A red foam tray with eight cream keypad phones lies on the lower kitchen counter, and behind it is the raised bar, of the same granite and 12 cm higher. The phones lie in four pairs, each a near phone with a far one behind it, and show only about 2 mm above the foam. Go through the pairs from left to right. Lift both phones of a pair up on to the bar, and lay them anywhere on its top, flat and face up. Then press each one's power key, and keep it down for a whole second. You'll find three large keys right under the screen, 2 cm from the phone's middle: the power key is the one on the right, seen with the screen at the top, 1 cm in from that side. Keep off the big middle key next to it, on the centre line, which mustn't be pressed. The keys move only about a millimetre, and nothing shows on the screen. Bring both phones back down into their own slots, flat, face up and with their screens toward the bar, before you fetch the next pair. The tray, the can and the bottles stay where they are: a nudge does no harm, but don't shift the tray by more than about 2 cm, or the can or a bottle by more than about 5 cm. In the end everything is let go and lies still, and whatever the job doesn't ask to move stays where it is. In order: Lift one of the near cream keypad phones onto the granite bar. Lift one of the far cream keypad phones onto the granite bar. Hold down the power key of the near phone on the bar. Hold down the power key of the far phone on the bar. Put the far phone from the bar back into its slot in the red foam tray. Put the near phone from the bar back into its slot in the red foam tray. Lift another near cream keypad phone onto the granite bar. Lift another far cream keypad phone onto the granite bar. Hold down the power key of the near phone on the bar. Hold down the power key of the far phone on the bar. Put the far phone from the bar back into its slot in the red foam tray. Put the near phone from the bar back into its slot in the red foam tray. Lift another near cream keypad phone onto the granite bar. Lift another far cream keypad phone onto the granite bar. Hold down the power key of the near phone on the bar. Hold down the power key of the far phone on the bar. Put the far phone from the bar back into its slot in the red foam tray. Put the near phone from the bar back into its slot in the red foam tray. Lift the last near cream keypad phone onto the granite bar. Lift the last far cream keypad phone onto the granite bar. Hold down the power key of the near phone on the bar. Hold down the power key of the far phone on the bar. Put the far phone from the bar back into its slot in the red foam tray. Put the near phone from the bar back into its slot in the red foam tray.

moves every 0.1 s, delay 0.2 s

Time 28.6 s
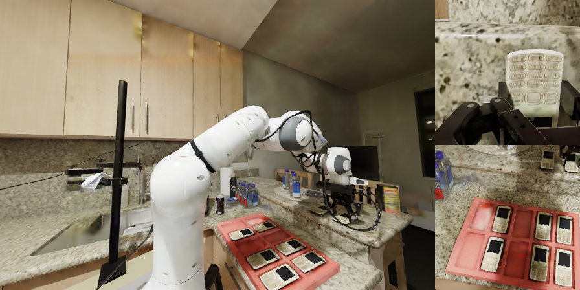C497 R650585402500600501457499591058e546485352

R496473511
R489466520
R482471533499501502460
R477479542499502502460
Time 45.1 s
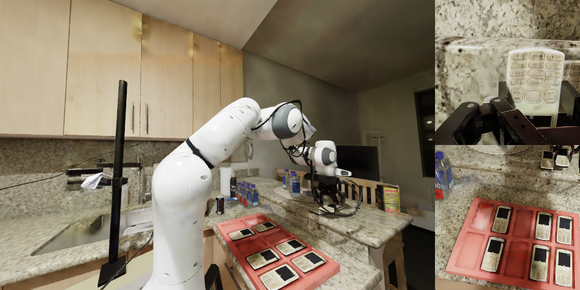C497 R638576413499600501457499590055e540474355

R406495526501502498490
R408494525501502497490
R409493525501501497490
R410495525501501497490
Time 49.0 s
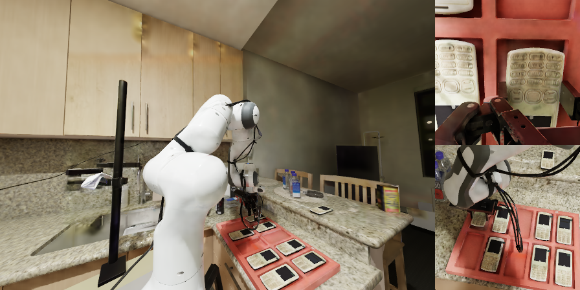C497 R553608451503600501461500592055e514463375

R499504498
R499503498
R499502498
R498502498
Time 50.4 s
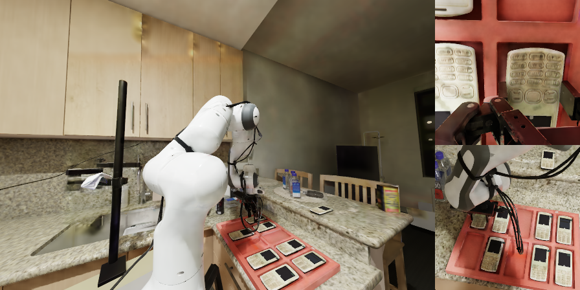C497 R553610451503600501461500592055e515464376

R499487499501500500531
R499476498500500501522
R507453494500500501512
R515432491
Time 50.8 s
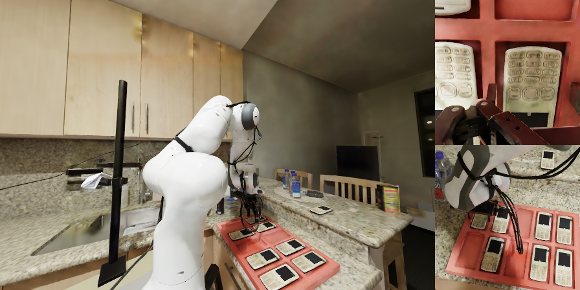C497 R553610452504600502461500592078e514463375

R534426481498500503500
R551427473498499504500
R565440468498499505500
R573452469499498505500
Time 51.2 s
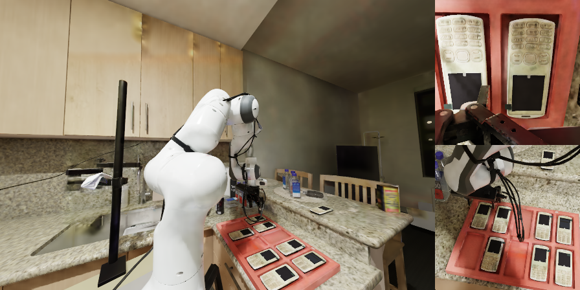C497 R561595451506600503461500592086e513457370

R576464472499498506500
R576471475499498506500
R578478478500498506500
R581485481500498506500
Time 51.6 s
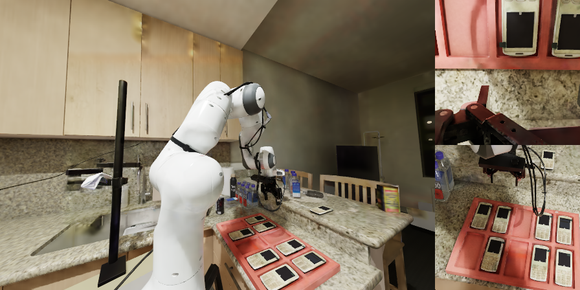C497 R584580441506600501462502592086e517454362

R584493482501498507500
R586498482501497507500
R587504483501497507500
R587508484502497506500
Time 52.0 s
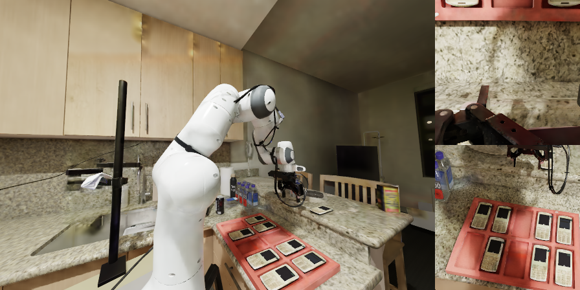C497 R606574433506600499462503592086e524458360

R573516490502498506500
R560522495503498506500
R537526501503498506500
R521526506503498505500
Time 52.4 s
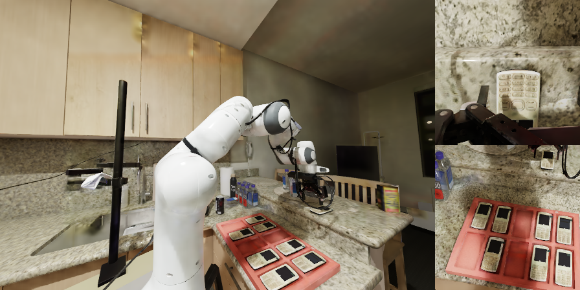C497 R633576424504600498461504592086e536473360

R509520507503498505500
R503513506503498504500
R500504505503498504500
R499499504503498504500
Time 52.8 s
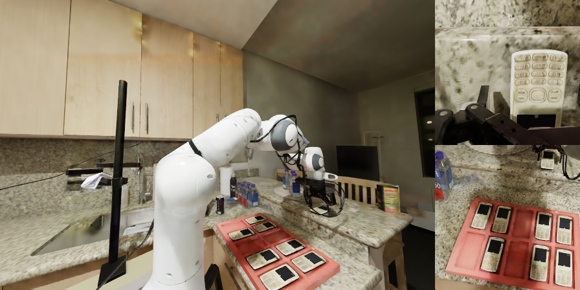C497 R640584424503600498461503592086e542485362

R499496503503498504500
R499496503503498504500
R498497502503498504500
R498498502503498504500
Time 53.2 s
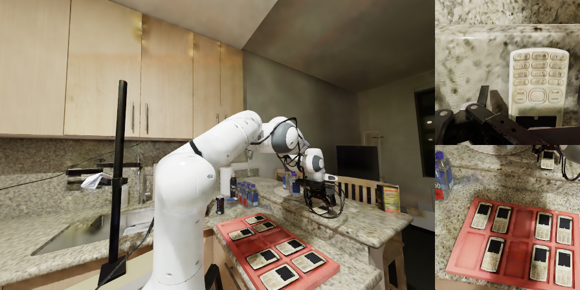C497 R641586425503600498461503592086e542487362

R498498501502498504500
R499499499501499503500
hold
hold
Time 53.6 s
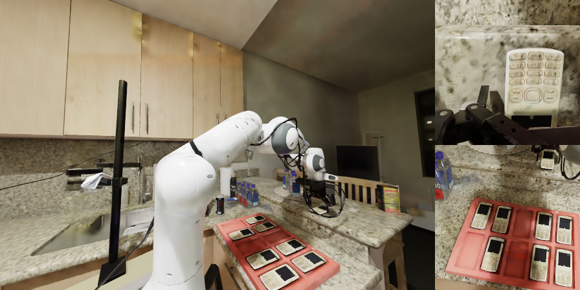C497 R640585425501600500460501592086e543487362

hold
hold
hold
hold
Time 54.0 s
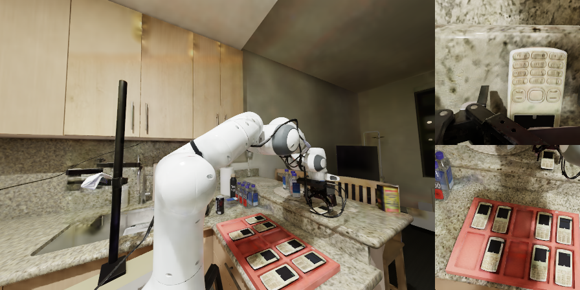C497 R640585425500600500459500591086e543488362

hold
hold
hold
R500499499500500500460
R500499499500500500460
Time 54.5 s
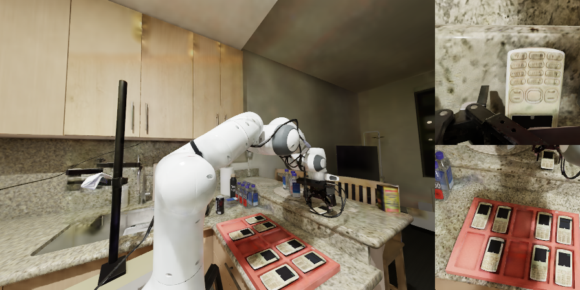C497 R640585425499600500459499591086e543488362

R500499500500500500460
R500500500500500500467
R500500500500500499477
R500500500500500499486
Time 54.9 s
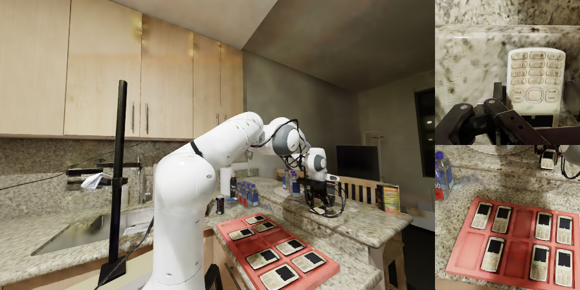C497 R640585425499600501459499591059e543488362

R500500500500500499486
R500500500500500499486
R500489500
R499479500
R482469501
R464461502
R438467502
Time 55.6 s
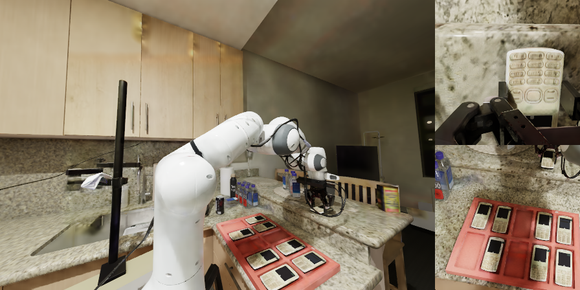C497 R641583426500600501459499591055e542487362

R419475501
R405485498
R397492495
R395496492498503499490
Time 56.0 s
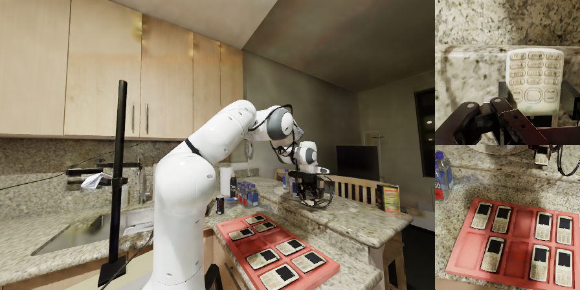C497 R628575430499600502458498591055e536473360

R396496490499503498490
R399498489499503498490
R401499489500503497490
R404502490500503497490
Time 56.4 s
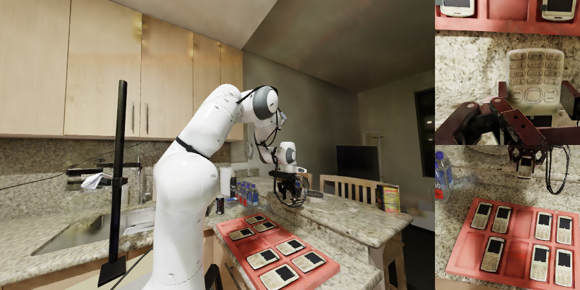C497 R599576433498600501458499591055e524457359

R406505492501502497490
R408508494501502497490
R410510495501502497490
R412512496501503497490
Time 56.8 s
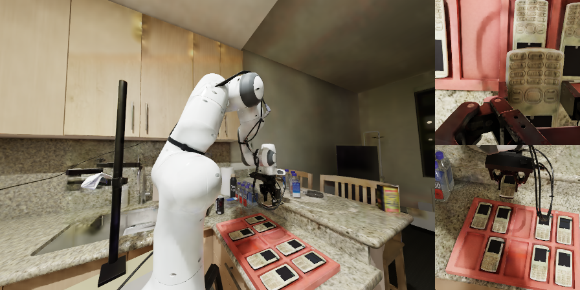C497 R571579434498600500458499591055e512448357

R414512497501503497490
R416514498501502497490
R418515498501502496490
R429522498501502496490
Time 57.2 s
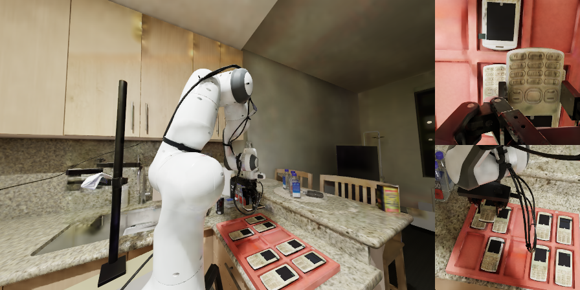C497 R543584436498600500459499591055e503443357

R439528499501502496490
R460532499502502497490
R477536500502502498490
R493535500
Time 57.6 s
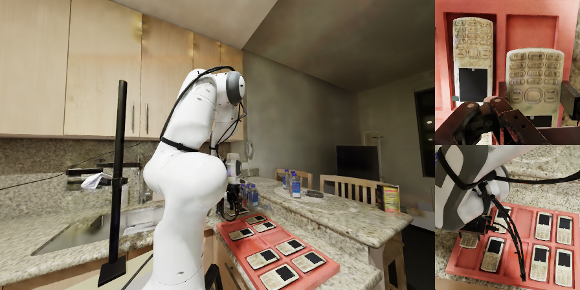C497 R520592436500600500459500591055e497443360

R502533501
R504527503
R504521505
R504516507
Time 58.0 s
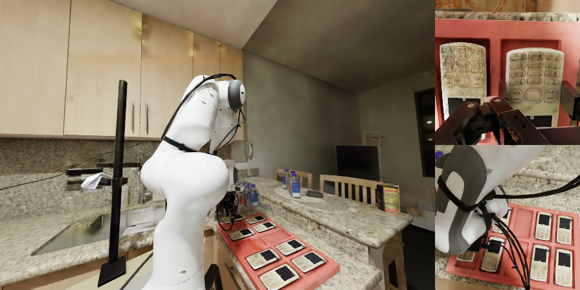C497 R515601434500600500460500592055e499446365

R504512508
R504510508
R504508508
R504506508
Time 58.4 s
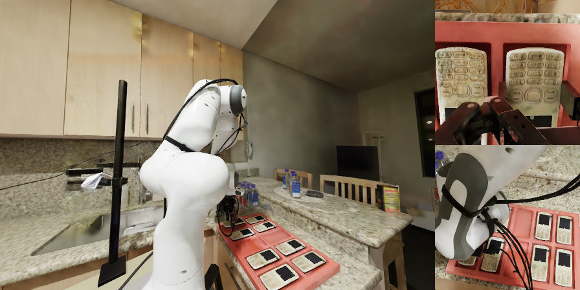C497 R515606434500600500460500592055e501449368

R504504508
R504503507
R504502507
R503502506
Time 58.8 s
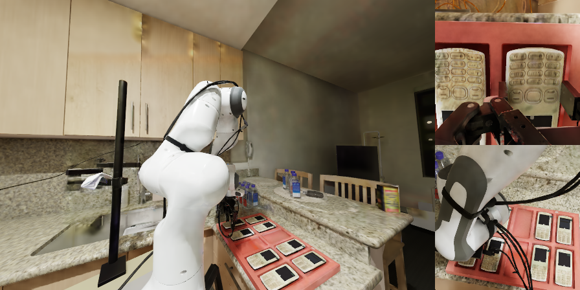C497 R515607434500600500460500592055e501450369

R502502504
R501501502
hold
hold
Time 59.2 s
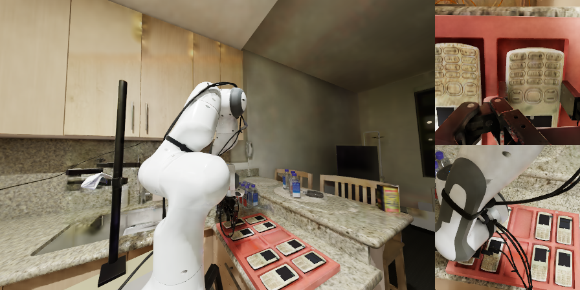C497 R516607436501600501461499592055e501451370

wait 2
R499501500
R499503500
R499504500
R499505499
R499505499
R499505499
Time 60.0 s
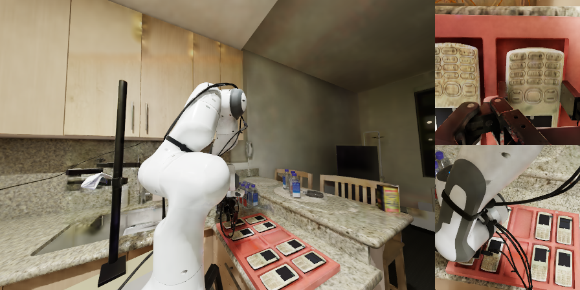C497 R516608436501600501461499592055e501451371

R499504500
R499503500
R500503500
R500502499
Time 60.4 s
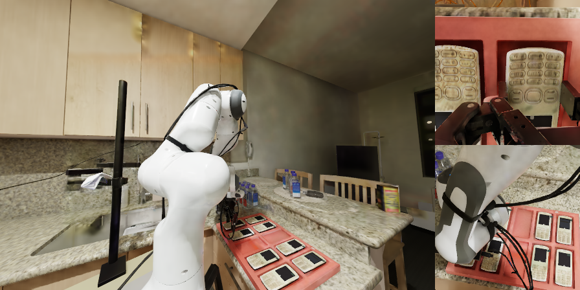C497 R516609436501600501461499592055e501452371

hold
hold
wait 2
R499499500500500500531
R500498500500500500531
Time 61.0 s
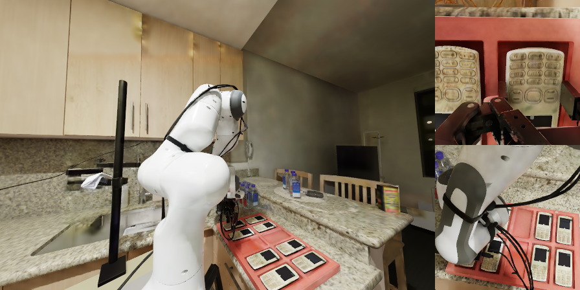C497 R516610435501600501461499592055e501452372

R500487499500500500531
R500475498500500500522
R508468479499500500513
R515464458499501501500
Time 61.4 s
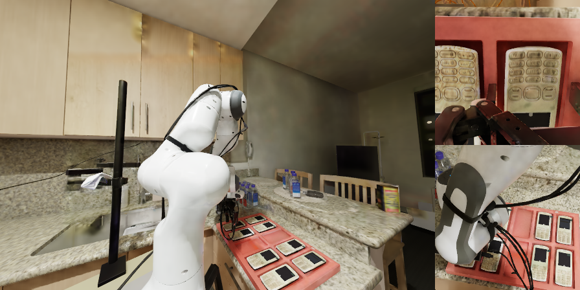C497 R516609436502600502461499592078e501451371

R519475442498502502500
R519487435497501502500
R511501446498501502500
R504510461
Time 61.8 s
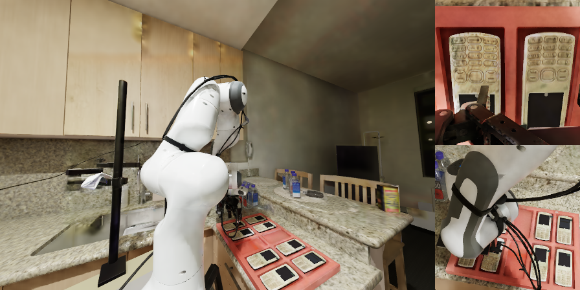C497 R521604429502600502463499593086e501447365

R499514476
R498515485
R498515491
R497514494
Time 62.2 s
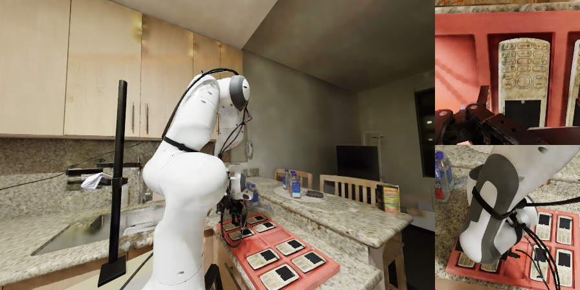C497 R524606419501600501465499594086e502446362

R497511496
R498509497
R499505498
R500503499
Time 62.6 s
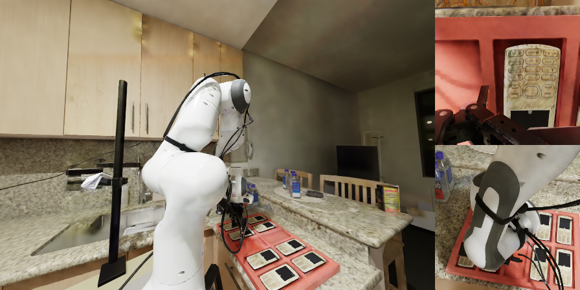C497 R523610418501600501464499593086e504448364

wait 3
R500502499
R500503499
R500503499
R500502500
hold
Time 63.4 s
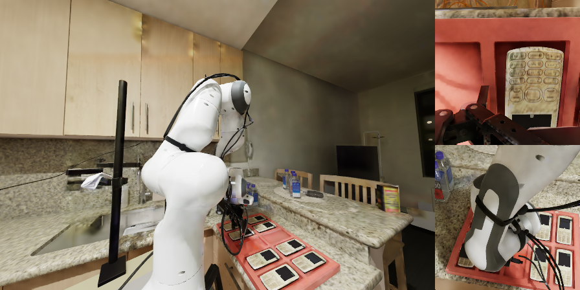C497 R523611417500600501463499593086e504449365

hold
hold
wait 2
R500500499499499500484
R500500499499499500484
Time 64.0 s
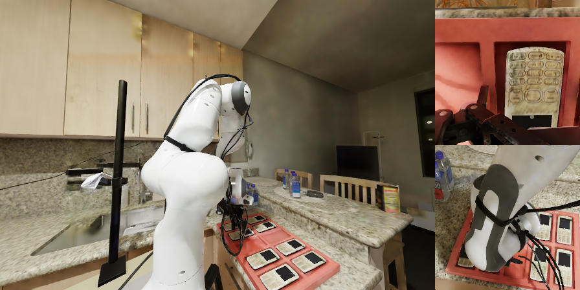C497 R523611417500600501463499593086e504449365

R500501499499499500481
R500501499499500500491
R500501498499500501491
R501502496
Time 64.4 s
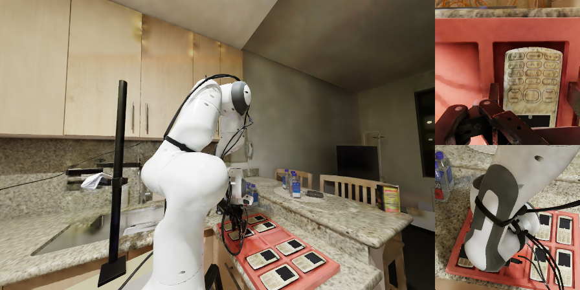C497 R523611418501600501463499593067e504449366

R501503496499500501493
R502503494
R502504494498501501492
R501504494498501501494
